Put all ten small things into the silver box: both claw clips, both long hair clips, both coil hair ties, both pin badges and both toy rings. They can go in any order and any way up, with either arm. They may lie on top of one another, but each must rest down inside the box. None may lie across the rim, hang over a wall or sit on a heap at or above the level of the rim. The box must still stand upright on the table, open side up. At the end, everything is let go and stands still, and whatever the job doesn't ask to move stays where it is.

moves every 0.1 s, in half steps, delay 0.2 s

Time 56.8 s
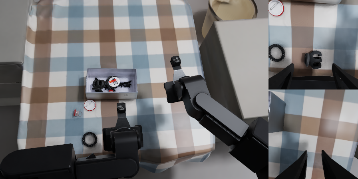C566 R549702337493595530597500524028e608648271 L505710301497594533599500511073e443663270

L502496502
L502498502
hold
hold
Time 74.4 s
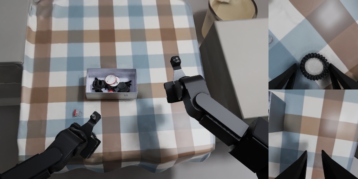C566 R549702337493595530597500524028e608648271 L477725301520594528580500441053e403664247

L502484498498500500460
L500466498498500500460
L502432502
L506404504
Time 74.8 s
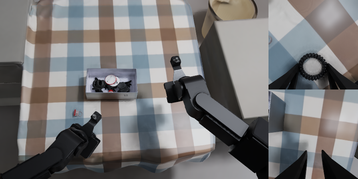C566 R549702337493595530597500524028e608648271 L477725301519595526581500441053e403664248

L505412516508502495490
L501444520510502495490
L497476508
L498480506
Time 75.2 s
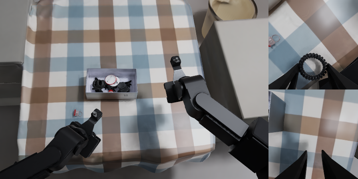C566 R549702337493595530597500524028e608648271 L478716300519595526581500441053e402661249

L498480504
L498480504
L498482506
L499484508
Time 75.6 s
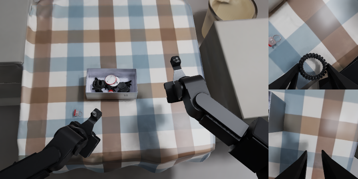C566 R549702337493595530597500524028e608648271 L477715300520594526581500441053e402661249

L500490506
L502496502
hold
hold
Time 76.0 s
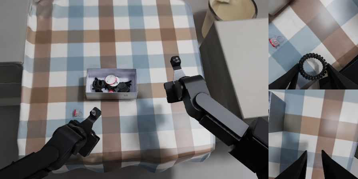C566 R549702337493595530597500524028e608648271 L477714301520594527581500441053e402660249

L508484529498492502490
L516470555496484502490
L538452595498478502490
L545452609496474504490
L544468619494468504490
